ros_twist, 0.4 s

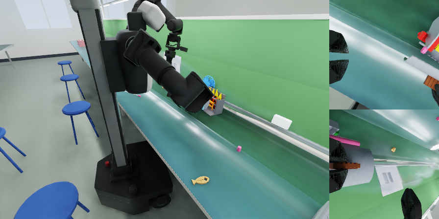R 321 14 191, 23 96 -19, 35 10 93, 12. L 263 223 282, -24 -13 -96, -68 -68 27, 10. Camera -78 -940 647, 23 83 -51, 96 -27 0

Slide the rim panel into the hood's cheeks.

right_twist: {linear: {x: 0.013, y: -0.030, z: -0.033}, angular: {x: -0.01, y: 0.08, z: -0.11}}
right_gripper: {position: 0.000}
left_twist: {linear: {x: 0.000, y: 0.000, z: 0.000}, angular: {x: 0.00, y: 0.00, z: 0.00}}
left_gripper: {position: 0.010}
